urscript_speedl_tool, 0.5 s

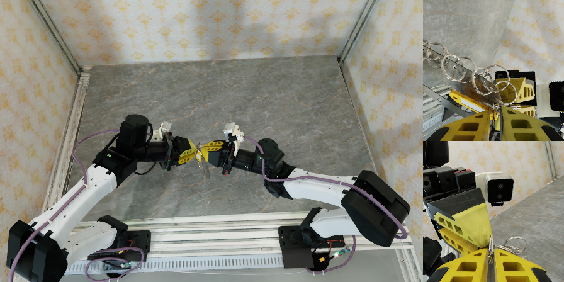R -32 749 381, -95 2 30, 28 42 86, 3. L -70 751 379, 89 40 22, 32 -88 34, 7. Camera 975, -2 88 48, 100 2 0

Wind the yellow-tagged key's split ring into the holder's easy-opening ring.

speedl(in_tool([0.000, 0.000, 0.000, 0.00, 0.00, 0.00]), a=5) # right
rq_move(255) # right
speedl(in_tool([0.000, 0.000, 0.000, 0.00, 0.00, 0.00]), a=5) # left
rq_move(236) # left
